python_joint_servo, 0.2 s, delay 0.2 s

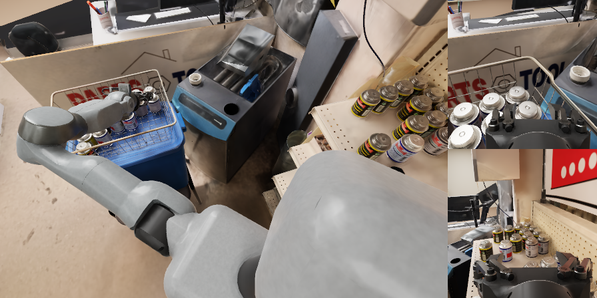R joints 26 -37 -28 84 71 -34 -80, 295 -568 282, 84 48 -27, 49 -87 -1, 89. L joints 63 12 8 -77 -115 1 -3, 468 774 -143, 71 37 -59, 47 -88 2, 57. Camera -26 53 700, 42 24 -87, 50 -87 0
right.servo_j([0.450, -0.640, -0.487, 1.460, 1.235, -0.588, -1.398])
right.gripper.move(0.089)
left.servo_j([1.107, 0.203, 0.136, -1.337, -2.013, 0.023, -0.057])
left.gripper.move(0.057)

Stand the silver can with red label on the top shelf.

left.servo_j([1.116, 0.195, 0.149, -1.326, -2.005, 0.012, -0.038])
